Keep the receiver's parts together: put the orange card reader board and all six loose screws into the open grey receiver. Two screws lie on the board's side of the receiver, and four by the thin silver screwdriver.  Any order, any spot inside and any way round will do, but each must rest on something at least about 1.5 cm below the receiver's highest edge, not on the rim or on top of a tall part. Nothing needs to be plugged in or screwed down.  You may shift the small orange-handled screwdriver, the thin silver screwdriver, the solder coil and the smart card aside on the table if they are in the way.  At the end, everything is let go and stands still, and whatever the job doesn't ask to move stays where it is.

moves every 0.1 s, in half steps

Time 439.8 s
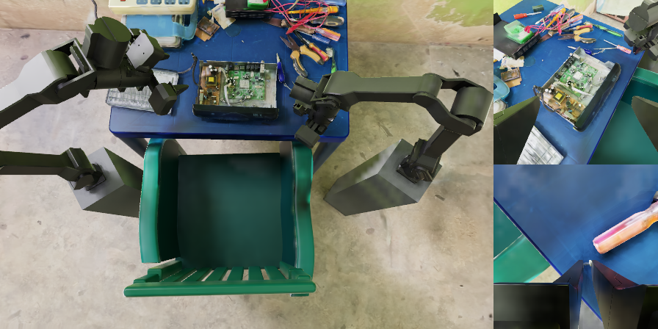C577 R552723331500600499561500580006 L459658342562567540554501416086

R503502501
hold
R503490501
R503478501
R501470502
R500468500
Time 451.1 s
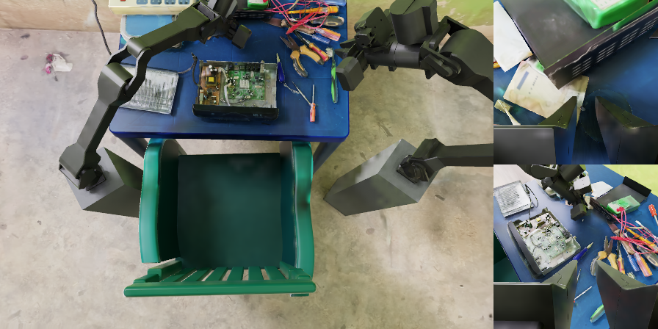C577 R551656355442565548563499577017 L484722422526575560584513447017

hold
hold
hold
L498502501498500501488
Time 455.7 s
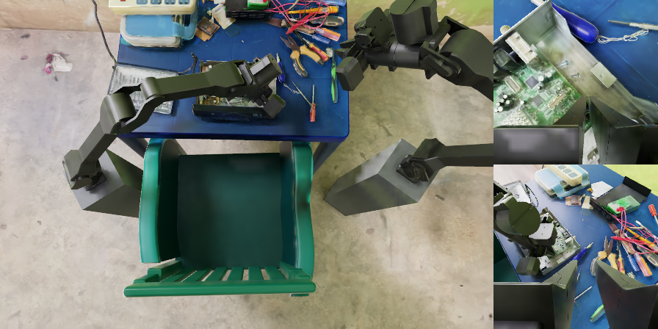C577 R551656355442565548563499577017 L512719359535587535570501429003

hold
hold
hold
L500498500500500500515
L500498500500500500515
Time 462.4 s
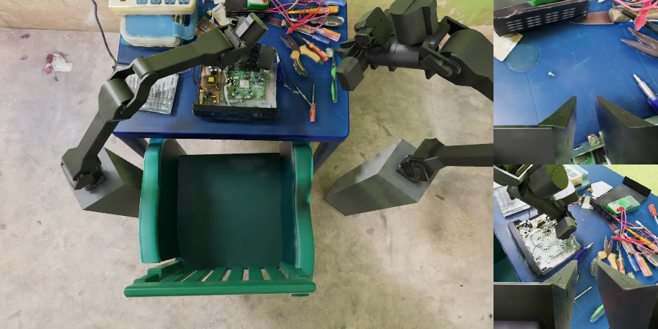C577 R551656355442565548563499577017 L497712397521577561596497471018

L447516591509464490500
L488502520501492497500
L508498493
hold
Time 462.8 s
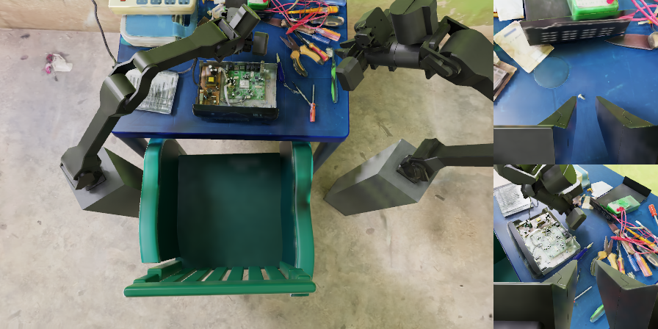C577 R551656355442565548563499577017 L494714403517575564598494480018

L497498503
hold
hold
hold
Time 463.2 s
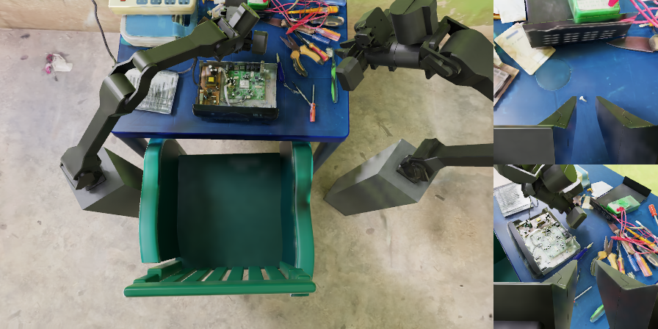C577 R551656355442565548563499577017 L493713404517575564598494480018

hold
L504518509
L509554529496500500500
L512566532
L505540518
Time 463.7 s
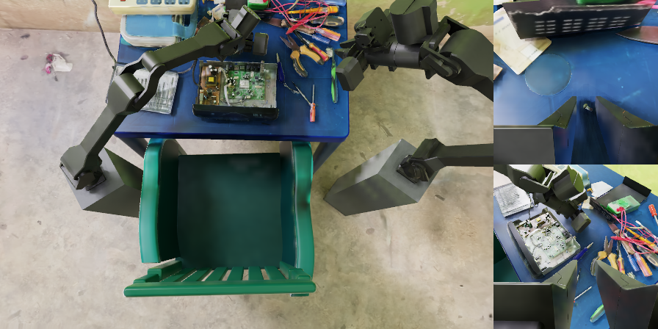C577 R551656355442565548563499577017 L494722408517576562598494480018

L501510504
hold
hold
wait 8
L500502500498500501488
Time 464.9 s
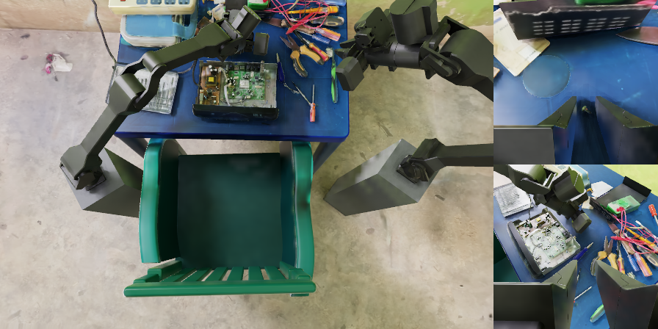C577 R551656355442565548563499577017 L495722408517576563598494480013

L499502498498500501488
hold
hold
hold
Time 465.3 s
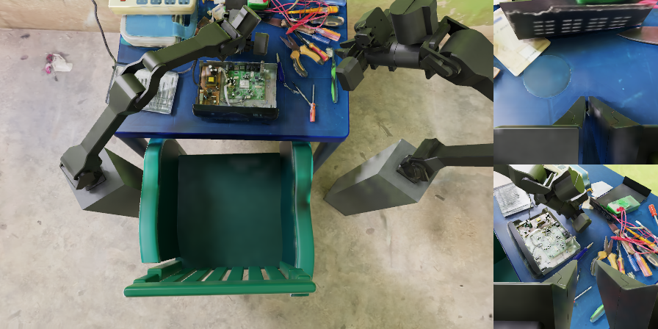C577 R551656355442565548563499577017 L494722408517576562598494480003

hold
L498490494
L498476490
L496476489
L499482496
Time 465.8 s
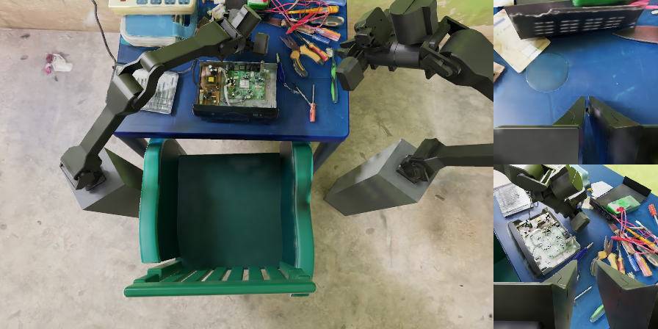C577 R551656355442565548563499577017 L494720406517577562598494480003

L498492501
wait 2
L501496502
L501496502
hold
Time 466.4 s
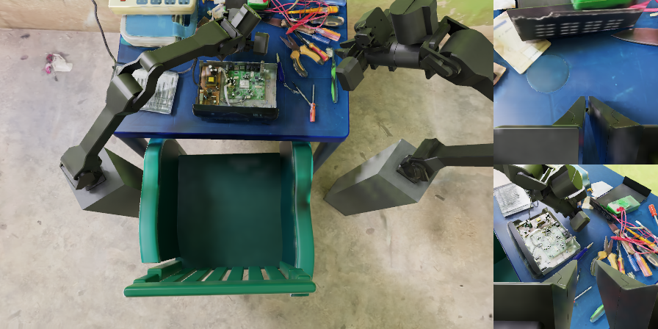C577 R551656355442565548563499577017 L494719406517577562598494480003

hold
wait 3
L516482470499514503500
L547446405493544509500
L565420346491570516500
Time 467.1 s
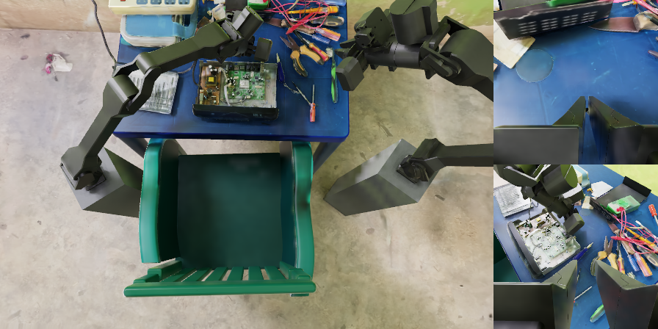C577 R551656355442565548563499577017 L497715400522578558595496470003

L553428360492564512500
L521466432496530506500
L499496487
L497502503
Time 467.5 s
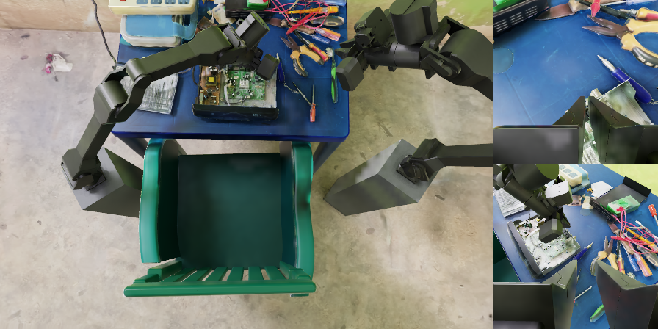C577 R551656355442565548563499577017 L505705382533582547583498444003

hold
hold
hold
L509520467496514506500
L526562396486546520500
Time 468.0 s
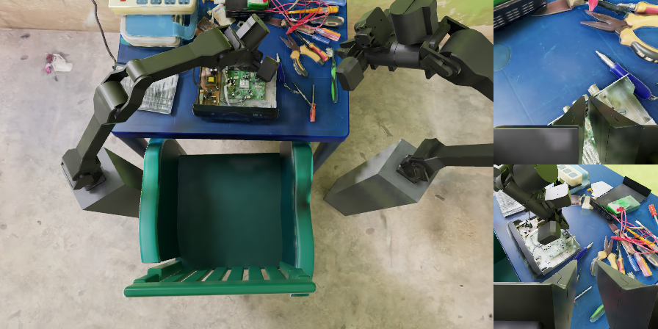C577 R551656355442565548563499577017 L505708378533584543579500439003

L534588339477572530500
L526572355480564525500
L507534429490530512500
L498508490
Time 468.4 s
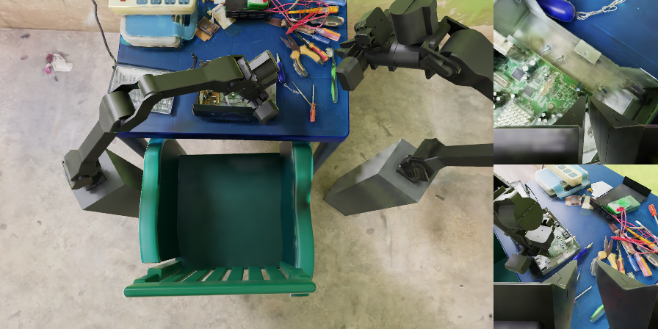C577 R551656355442565548563499577017 L509719355533592521554500416003

hold
hold
hold
hold
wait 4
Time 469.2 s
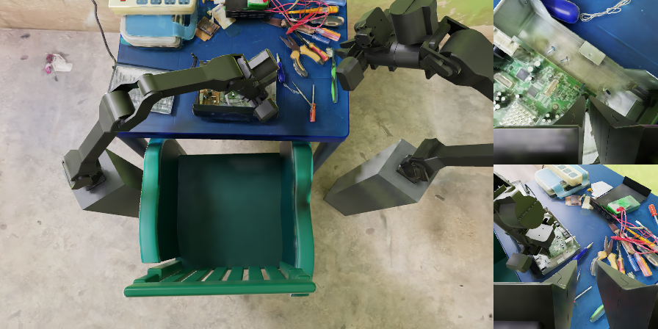C577 R551656355442565548563499577017 L509719356533592522555500416003

L500498500499500498515
L498498501502500499515
L499496498500500500507
L500494500
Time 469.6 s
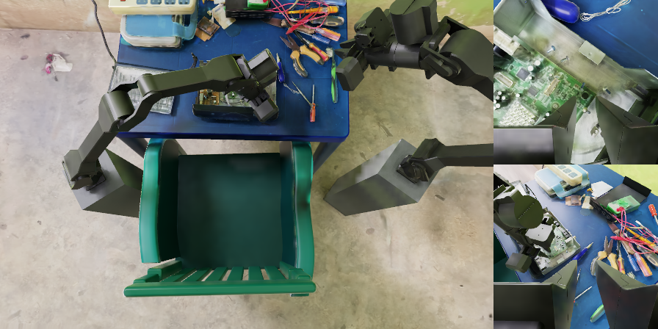C577 R551656355442565548563499577017 L509719355533592522555500416018

L497482499
L494476496
L493472494
L495482498
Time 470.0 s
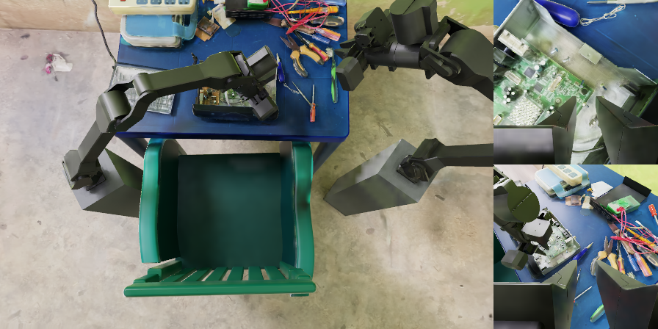C577 R551656355442565548563499577017 L508715355533592522555500417018

L497492499
hold
hold
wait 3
L487484544506492498500
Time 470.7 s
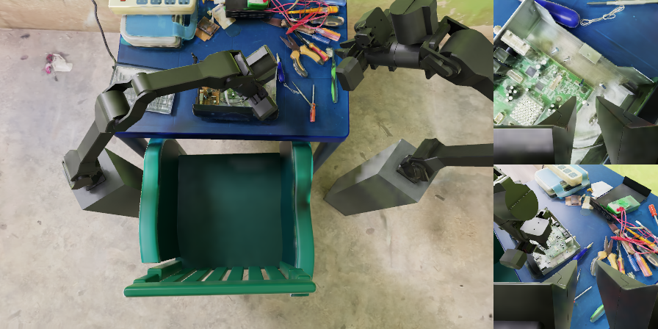C577 R551656355442565548563499577017 L508714356533592522556500417018

L449450635517470494500
L407422705527454492500
L406430678524458495500
L452464581510480498500
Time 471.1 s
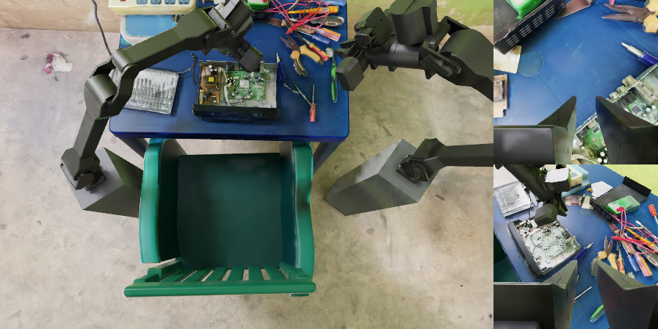C577 R551656355442565548563499577017 L493702388528586543575509434018

L492494512
L504504494
hold
L499502503
L500502500
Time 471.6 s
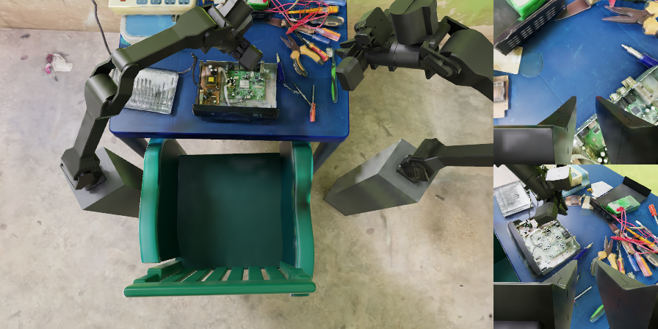C577 R551656355442565548563499577017 L494701388529586543575508434018

hold
hold
hold
L475514540503492503500
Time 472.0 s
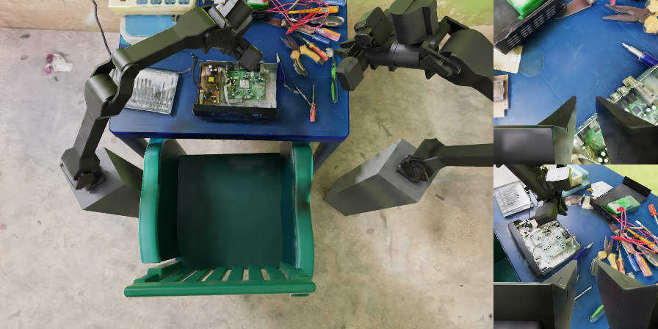C577 R551656355442565548563499577017 L493702388528586543575508434018

L414548621506470510500
L355576680508452516500
L359570653508458514500
L430536570503482507500
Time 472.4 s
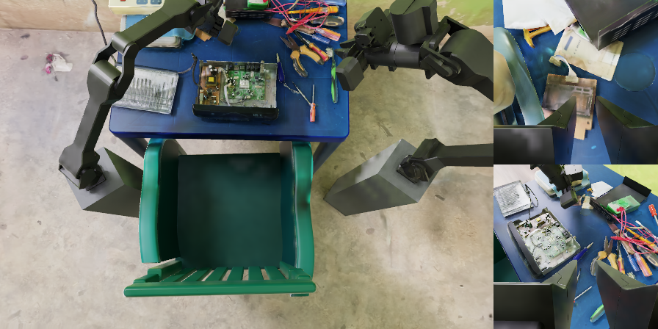C577 R551656355442565548563499577017 L469714416508585552588519456018

L492506512
L509496495
hold
hold
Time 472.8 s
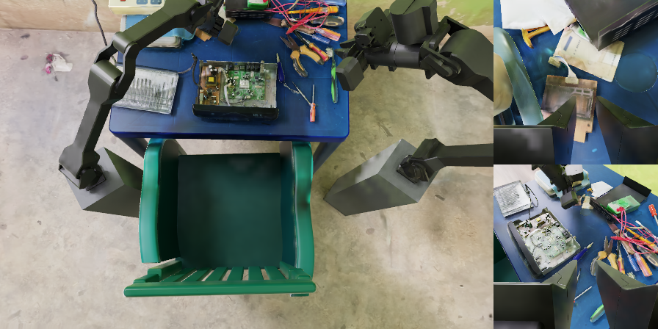C577 R551656355442565548563499577017 L470715416508585551587518455018

hold
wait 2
L500512506500502500500
L502534516500508500500
L502540521500510500500
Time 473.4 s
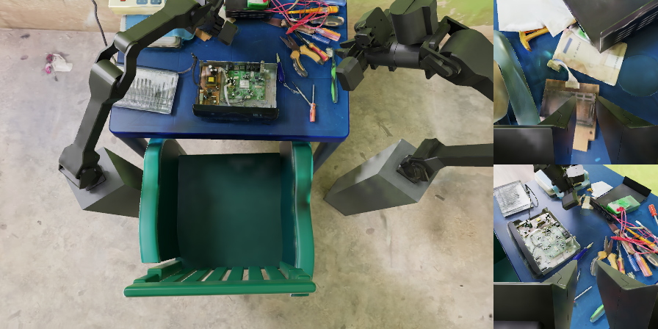C577 R551656355442565548563499577017 L470718418510585552586518453018

L500526511500506500500
L501508502
L501504497
hold
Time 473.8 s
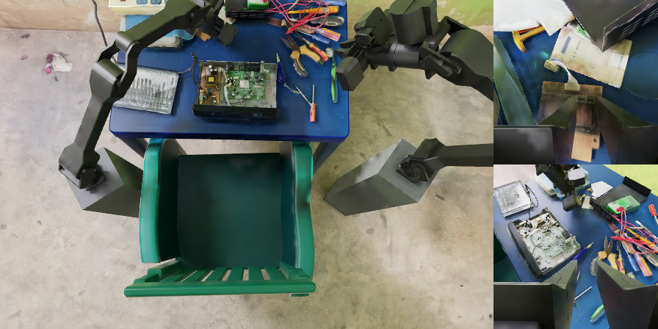C577 R551656355442565548563499577017 L470720419511585552585518451018

hold
L502514499
L500526500
L509522490495500498500
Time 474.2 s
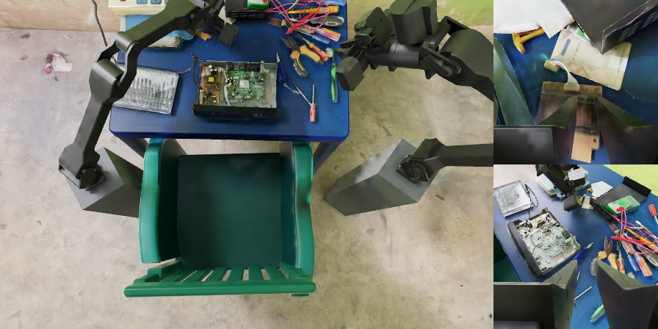C577 R551656355442565548563499577017 L470720420512584553586518452018

L516516481492500497500
L520514475490502495500
L523512472489502494500
L522510472489502494500
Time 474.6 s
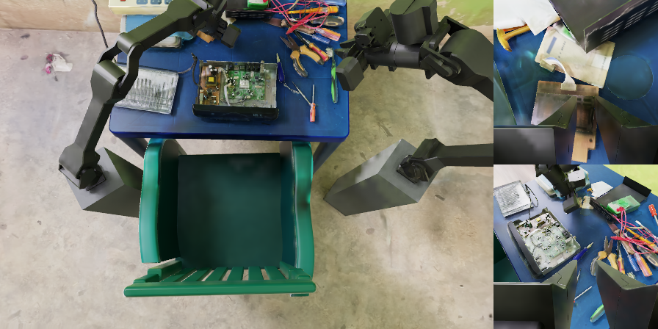C577 R551656355442565548563499577017 L474720416516586549586512451017

L517512476490502497500
L516510479492500497500
L517510478492500497500
L517510478492500497500
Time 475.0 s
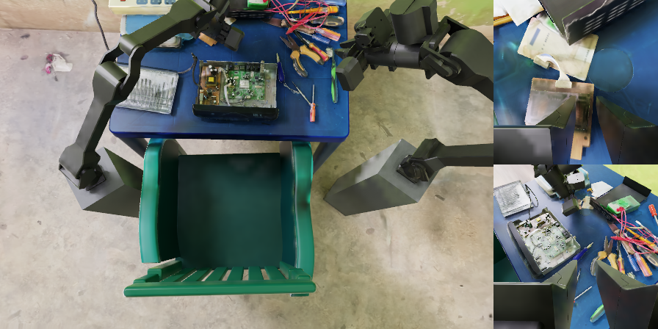C577 R551656355442565548563499577017 L477720413518587545587508451019

L516510479492502497500
L512510482494502496500
L512510482494502496500
L511510485494500496500
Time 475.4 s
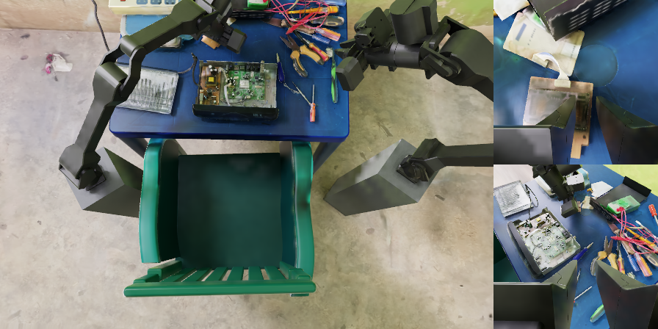C577 R551656355442565548563499577017 L479720410521588543587504451019

L511510485495500498500
L509510486493502498500
L508510486494502500500
L505508492
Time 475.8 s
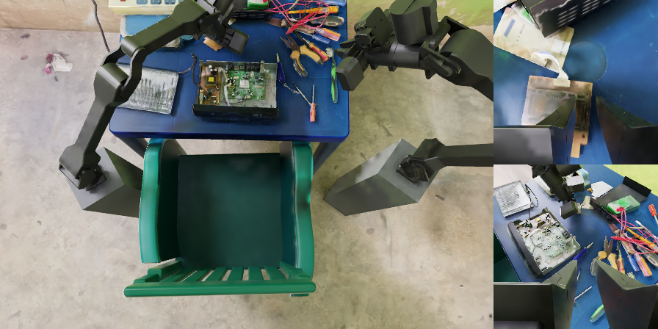C577 R551656355442565548563499577017 L481720408522589541587501450019

L502498493
L499486496
L500480496
L499486498
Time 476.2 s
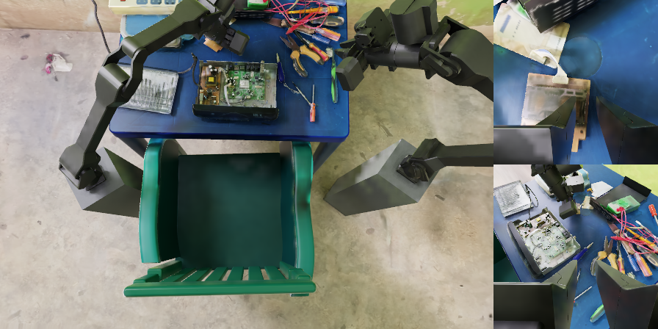C577 R551656355442565548563499577017 L481719406521590538586501450019

L500492500
L501496502
hold
hold
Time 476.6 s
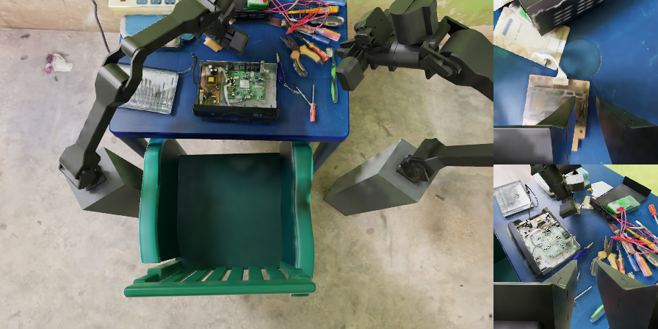C577 R551656355442565548563499577017 L481719407522590538586501450019

hold
hold
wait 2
L500498500499500498540
L502496499499500498540
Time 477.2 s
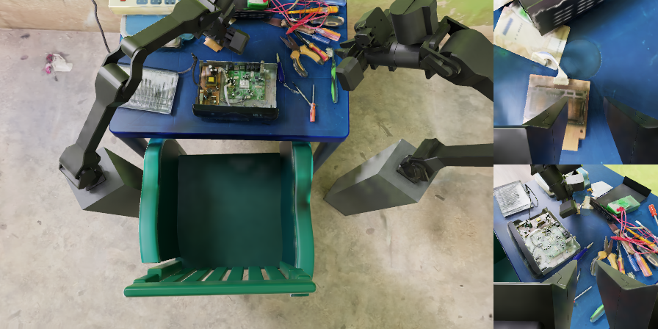C577 R551656355442565548563499577017 L481719407522590538586500450043

L500490500500500500540
L500484500502500499525
L500490500500500500511
hold
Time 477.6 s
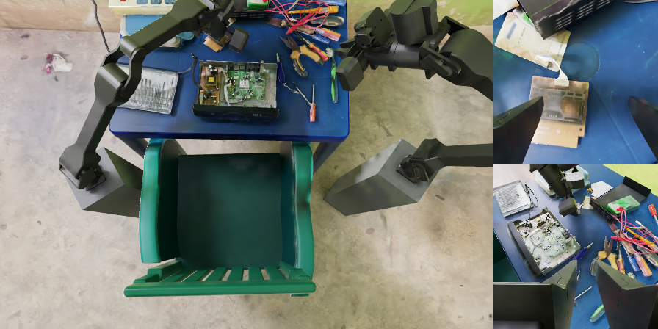C577 R551656355442565548563499577017 L481716407522590539586500450079

hold
hold
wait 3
L496500501502500499500
L491498504505504496500
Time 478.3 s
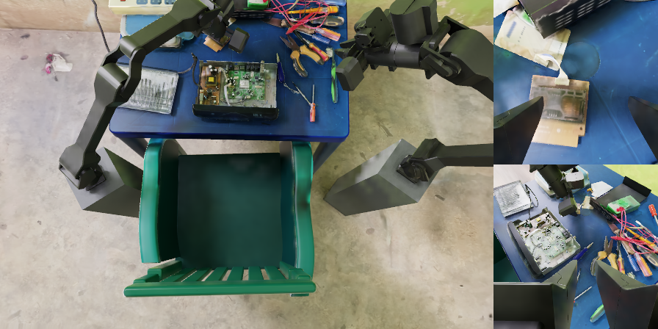C577 R551656355442565548563499577017 L481717407522589539586500450079

L483494506510508494500
L473492508514508492500
L470494501514508492500
L471494496512508493500
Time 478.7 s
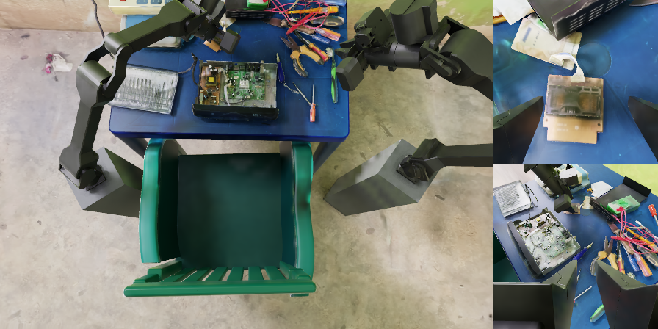C577 R551656355442565548563499577017 L476716407529585545584500445079

L479494495509506495500
L491496499505502496500
hold
hold
